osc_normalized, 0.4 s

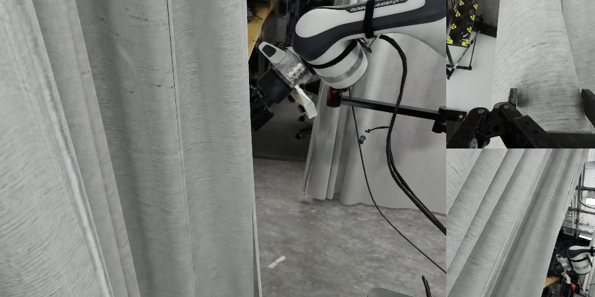R 566 -350 338, 60 36 -71, -53 85 -2, 70. Camera 307 372 736, 31 -80 -51, -93 -36 0

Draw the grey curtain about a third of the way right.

[-0.048, 0.284, 0.000, 0.000, 0.000, 0.000, 0.23]
